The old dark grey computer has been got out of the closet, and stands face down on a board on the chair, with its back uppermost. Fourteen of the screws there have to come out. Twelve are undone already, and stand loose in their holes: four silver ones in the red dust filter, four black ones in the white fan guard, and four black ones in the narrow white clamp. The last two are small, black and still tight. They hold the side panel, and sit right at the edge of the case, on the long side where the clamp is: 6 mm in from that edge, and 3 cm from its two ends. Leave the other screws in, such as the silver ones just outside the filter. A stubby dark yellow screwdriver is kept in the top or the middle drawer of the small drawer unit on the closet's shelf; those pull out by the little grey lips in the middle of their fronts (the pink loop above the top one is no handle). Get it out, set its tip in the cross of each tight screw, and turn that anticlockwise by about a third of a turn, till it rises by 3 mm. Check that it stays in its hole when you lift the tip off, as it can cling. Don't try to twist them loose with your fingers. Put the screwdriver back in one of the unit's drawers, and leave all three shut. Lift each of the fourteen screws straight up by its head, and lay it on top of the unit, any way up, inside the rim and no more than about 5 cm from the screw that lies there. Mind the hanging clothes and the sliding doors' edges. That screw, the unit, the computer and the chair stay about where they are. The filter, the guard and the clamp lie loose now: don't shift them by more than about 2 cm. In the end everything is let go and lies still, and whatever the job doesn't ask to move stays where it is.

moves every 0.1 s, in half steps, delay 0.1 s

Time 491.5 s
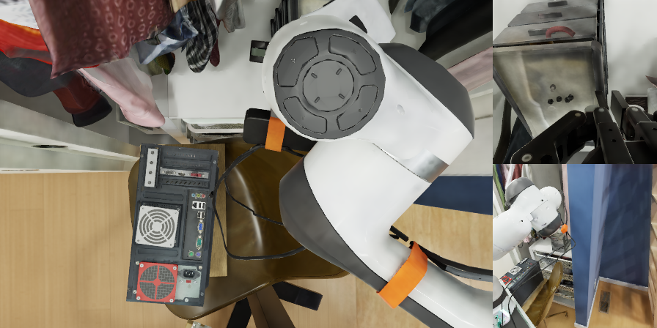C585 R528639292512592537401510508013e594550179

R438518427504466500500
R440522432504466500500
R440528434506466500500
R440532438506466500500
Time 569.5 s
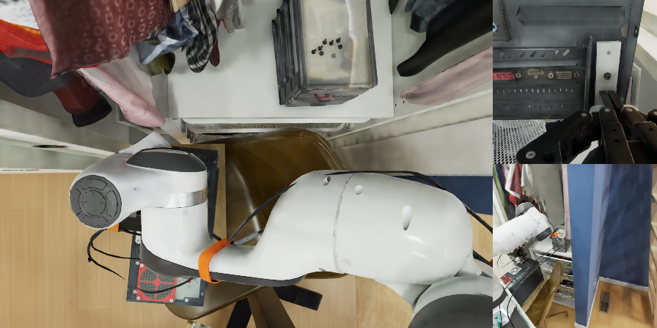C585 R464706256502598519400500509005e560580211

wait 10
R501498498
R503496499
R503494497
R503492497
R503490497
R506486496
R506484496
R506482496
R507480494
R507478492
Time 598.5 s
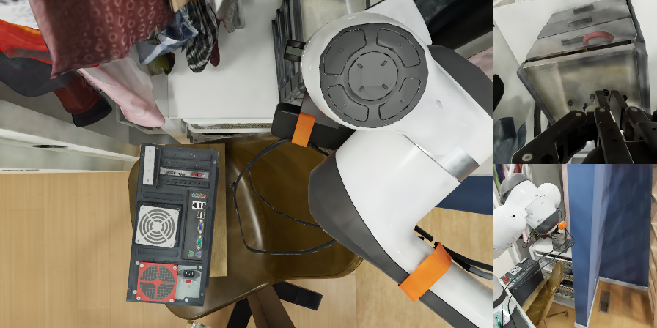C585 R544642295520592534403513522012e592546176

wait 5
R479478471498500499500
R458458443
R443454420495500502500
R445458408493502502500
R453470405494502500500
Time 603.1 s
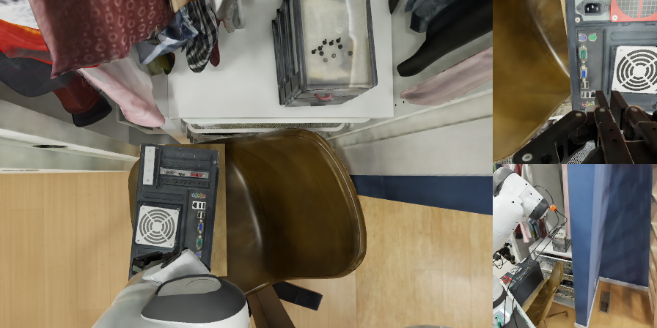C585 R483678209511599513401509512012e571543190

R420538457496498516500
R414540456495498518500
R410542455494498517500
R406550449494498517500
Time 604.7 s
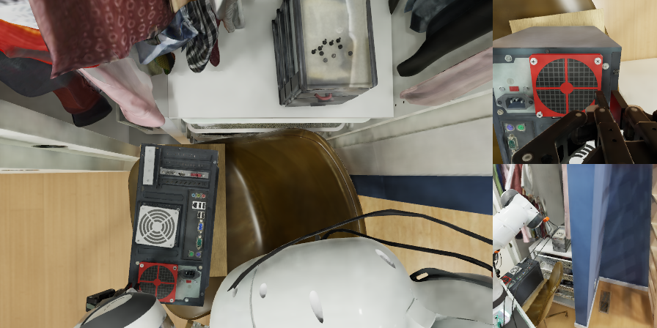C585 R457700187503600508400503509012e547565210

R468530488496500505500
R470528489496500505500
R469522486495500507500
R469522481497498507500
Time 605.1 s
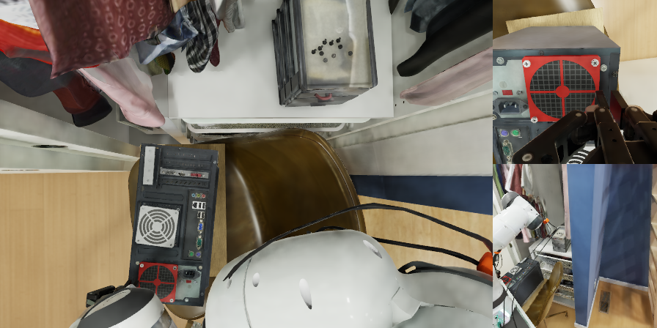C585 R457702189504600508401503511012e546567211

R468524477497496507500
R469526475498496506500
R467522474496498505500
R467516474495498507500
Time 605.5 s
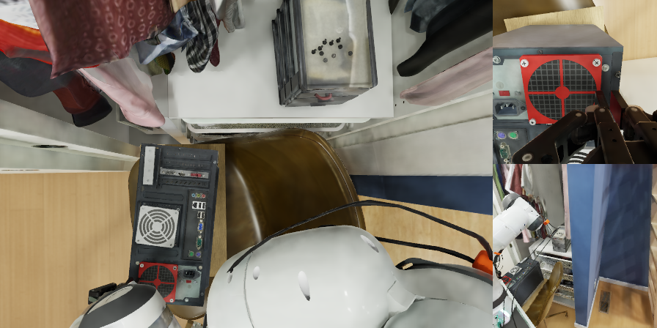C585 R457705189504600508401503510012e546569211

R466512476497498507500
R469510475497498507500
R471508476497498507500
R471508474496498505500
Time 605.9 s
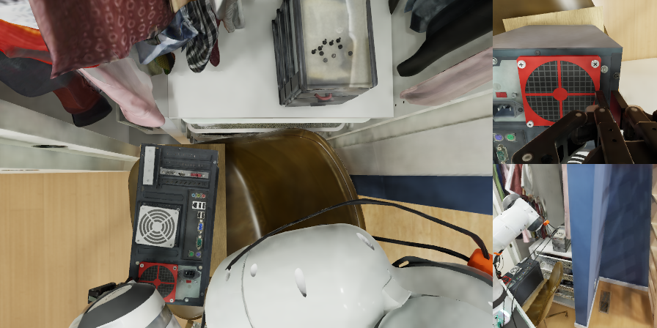C585 R456705189503600508400502509012e545570212

R473508477496500505500
R479506483
R486502492
R496500499
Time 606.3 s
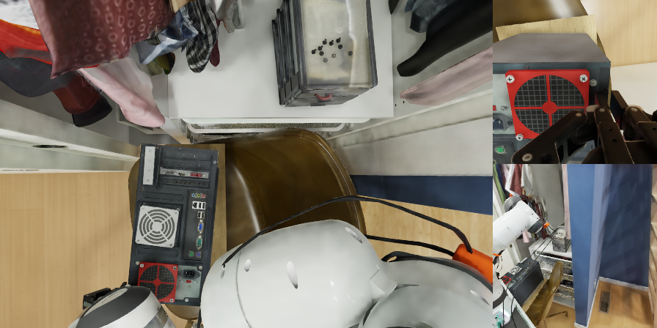C585 R452706185500600506400500509012e545573212

R502498505
R504496506
R505494504
R504494501
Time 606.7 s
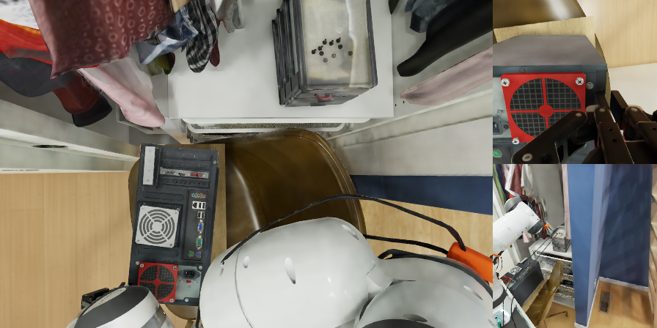C585 R452707186501600506400500509012e545574213

R504494501
R504494501
R504496501
R504496500
R506496500
R506496500
R504496500
R505496498
R505498498
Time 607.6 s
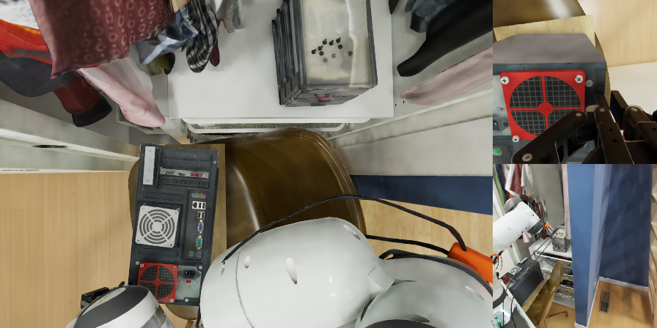C585 R452706186501600507400500510012e545574213

R504498500
hold
hold
hold
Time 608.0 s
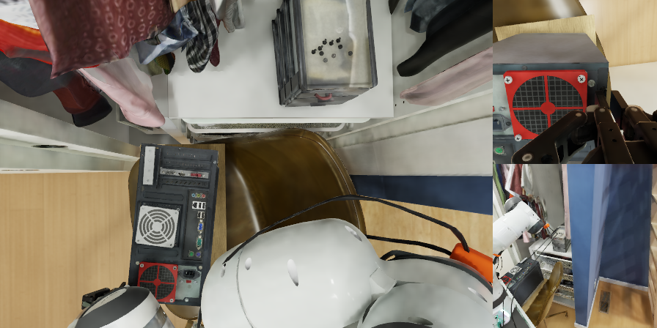C585 R453706186501600507400500509012e545573213

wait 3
R498502495
R497504490
R497506490
R498508493
R498510495
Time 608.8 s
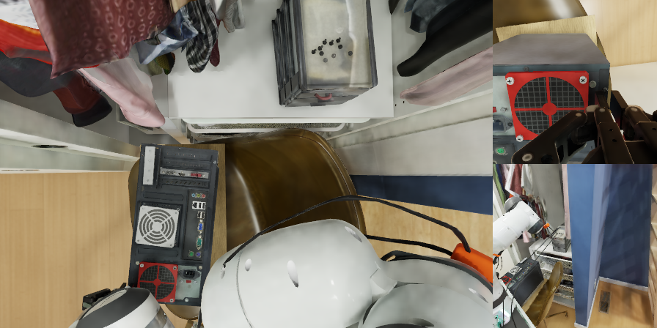C585 R453706185501600507400500509012e545573212

R497512497
R497512497
R497514497
R497516497
R496518499
R496518499
R496518499
R496516499
R496516499
R494514498
R493512497
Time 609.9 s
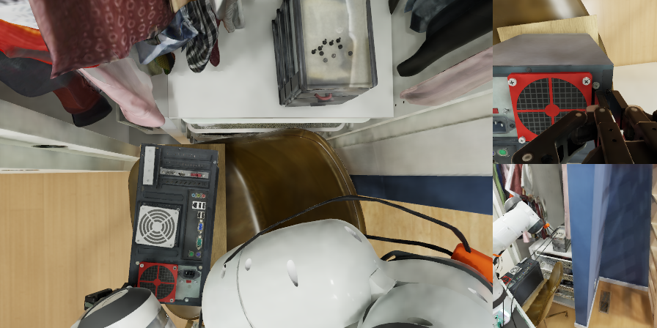C585 R454707185502600507400501509012e545573213

R490508498
R492508499
R492506499
R494506500
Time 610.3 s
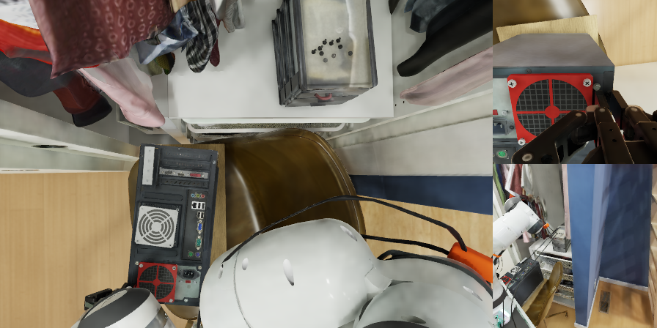C585 R453708185501600507400501509012e544574213

R496506500
R496504499
R496504499
R498504499
R500494500
R503486499
R496488499
R492490499
R492490499
R492490499
R492490499
R492490499
R493490497
R499492497
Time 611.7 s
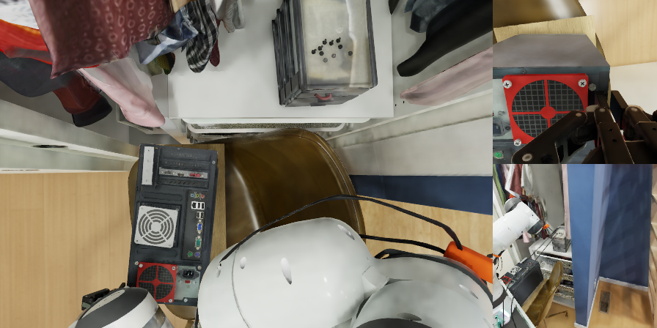C585 R452707185500600507400500509012e544574213

R503494497
R507496498
R506496500
R508496501
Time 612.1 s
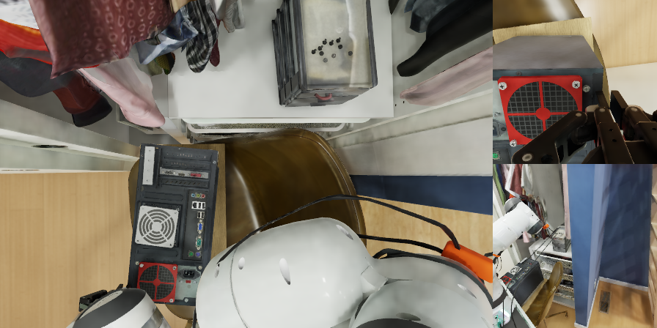C585 R451707185500600506400500510012e544574213

R507498503
R507498503
R507498503
R507498503
R507498503
R506498502
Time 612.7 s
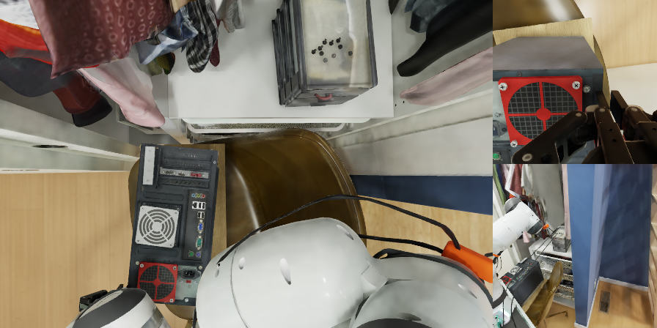C585 R451707185501600506400500510012e544574213

R504498501
R503498499
R503496499
R503496499
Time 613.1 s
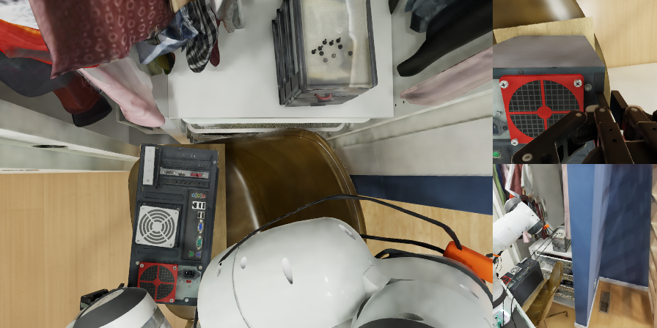C585 R452707185501600506400500509012e544574213

hold
hold
hold
hold
hold
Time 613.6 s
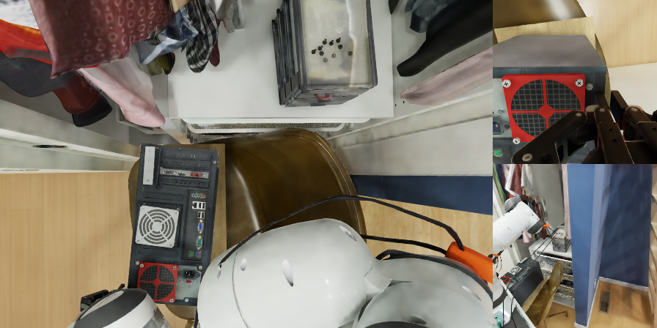C585 R452706185501600507400500509012e544574213

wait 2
R499504504
R498506510
R499506513
R498508510
R496510509
R495512507
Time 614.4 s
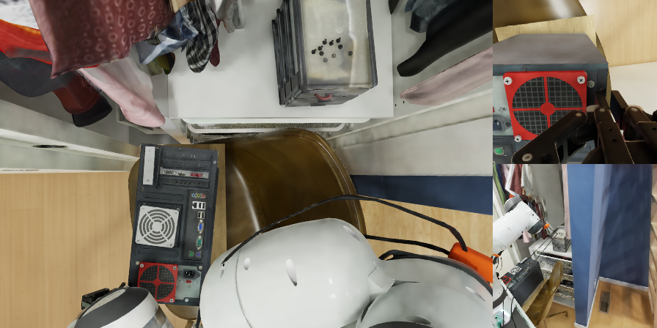C585 R453706186501600507400500510012e545574213

R495514507
R495516507
R495518507
R495518507
R495518507
R495516507
R495516507
R493514506
R491512501
R488510498
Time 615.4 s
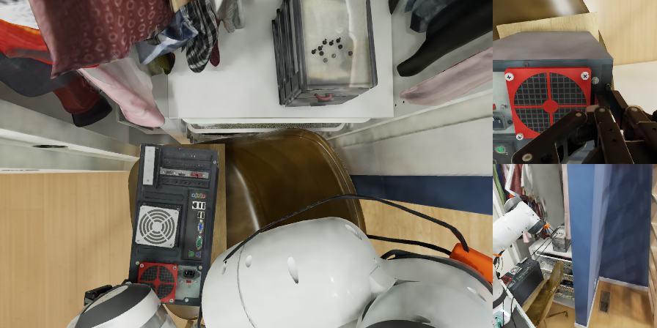C585 R454708187502600507400501510012e545574213

R487506495
R489504496
R494502498
hold
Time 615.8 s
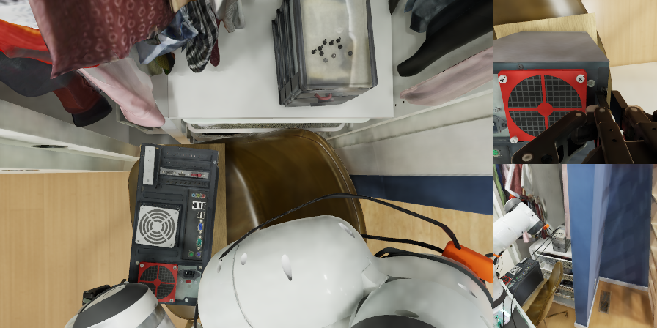C585 R452708187502600507400501509012e544575213

hold
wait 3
R503498499
R506498500
R507496498
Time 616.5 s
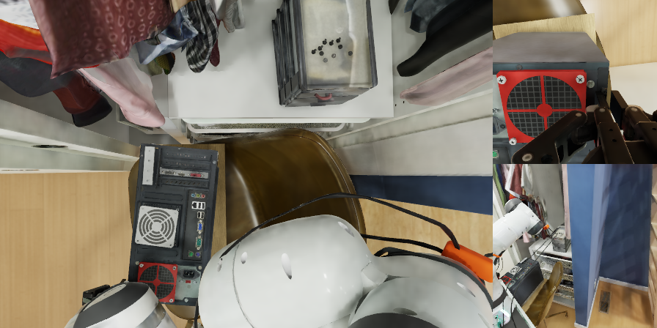C585 R452709187501600507400500509012e544575213

R507496498
R507496494
R507496492
R506496490
R506496490
R507496488
R506496485
R506496485
R505496487
R505496487
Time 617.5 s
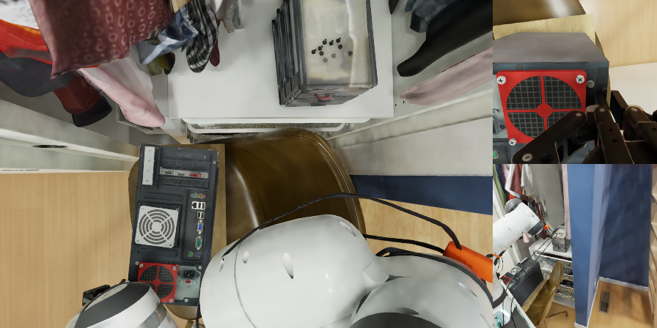C585 R452709187500600507400500509012e544576213

R507496488
R507496488
R506496490
R506496490
R505496491
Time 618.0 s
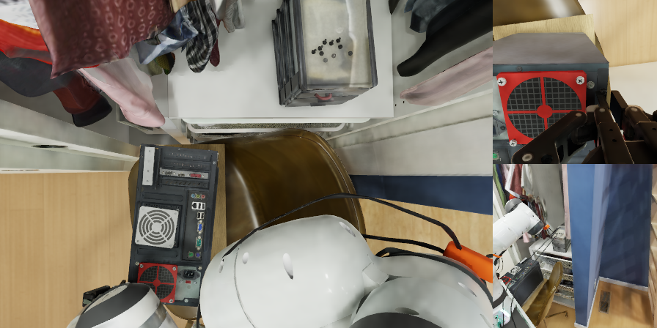C585 R452709186500600507400500509012e544576213

R505496493
R502496507
R500496517
R499498519
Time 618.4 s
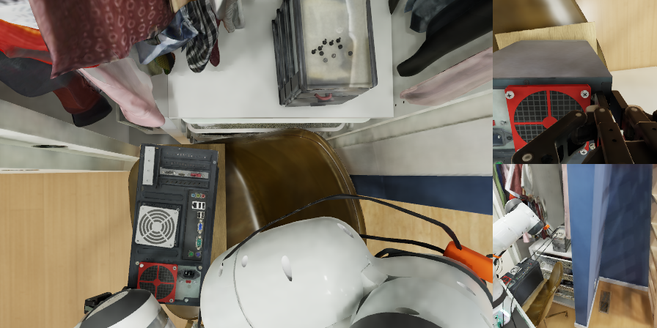C585 R453708183500600505400500509012e544575213

R499498519
R501498515
R500500511
R500500506
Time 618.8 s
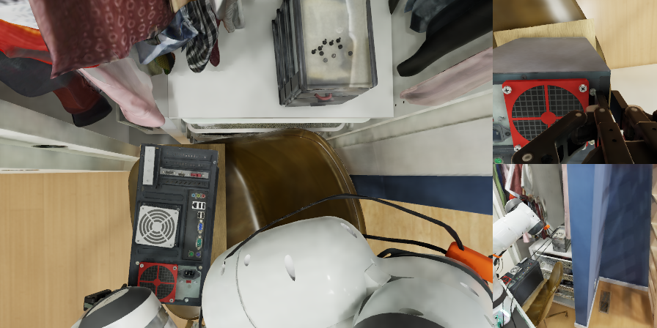C585 R453708185500600506401500510012e545575213

hold
hold
hold
hold
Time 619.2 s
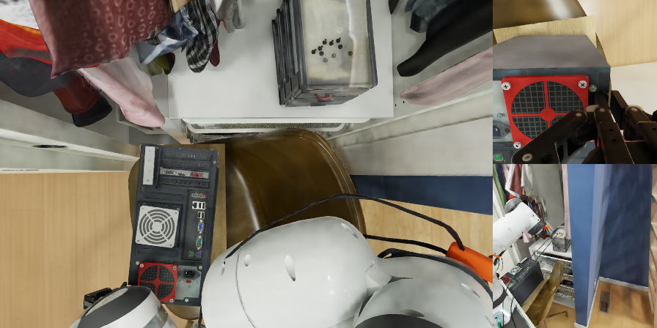C585 R453708185501600507400500510012e545575213

R499500497500498500488
R499500497500498500488
R499500497500500500491
R499500497500500500495
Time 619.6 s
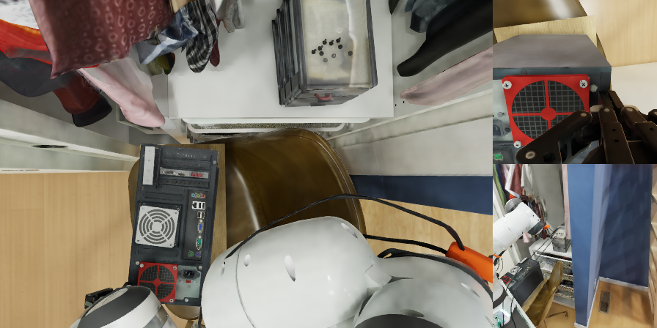C585 R453708185501600507400500509005e545575213

R499500497500500500495
R499500497500500500495
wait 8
R500498500
R502496501
R502494501
R503492503
R503490503
R505488504
R505486504
R505484504
R506480502
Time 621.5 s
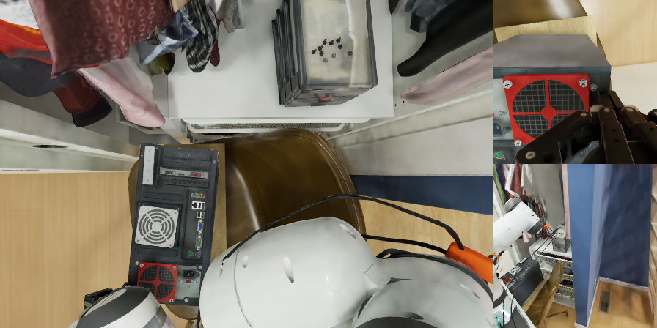C585 R453707185501600507400500509005e544574213

R506478502
R508470501
R513462501
R538454517
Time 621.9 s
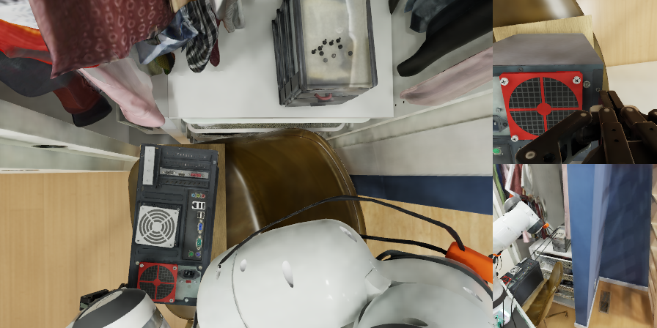C585 R451705185500600507400499510005e545572212

R564448535501500498495
R581448546
R600436562504500495495
R610424570506500496495
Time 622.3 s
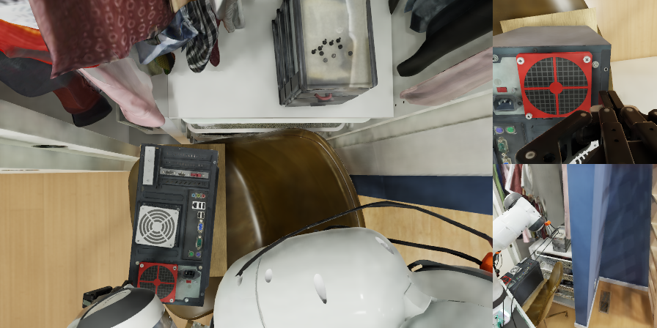C585 R458698191502600508401501511005e553565209

R614412578506500496495
R616404583508500495495
R613402586508500495495
R610402587508500495495
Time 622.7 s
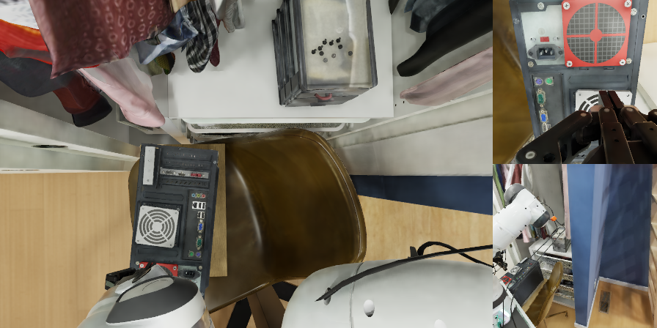C585 R472686204505599511401503513005e567554200

R606404588510500495495
R603404589510500495495
R600406590510500497495e571434388
R599408594510500497495e567448393
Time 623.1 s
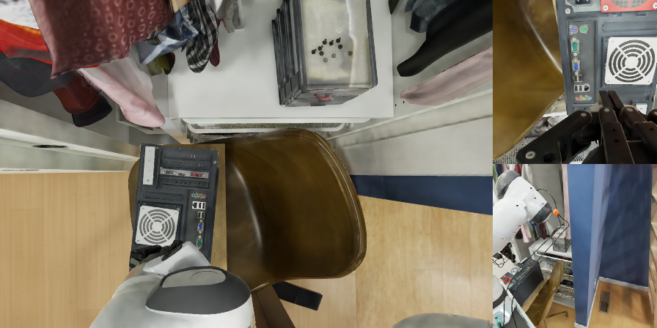C585 R486672217508598516401506514005e578543186

R599410598510500497495
R601410601508502495495
R601410605508502495495
R603410612509502493495
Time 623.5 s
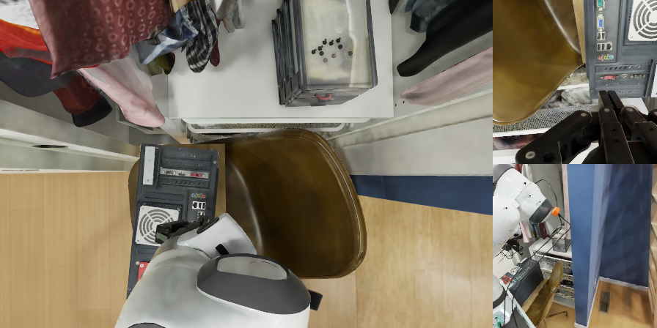C585 R498660230509598519401506515005e586538173

R593418609509502493495
R586426599508502495495
R578434592508502495495
R561448570506502496495
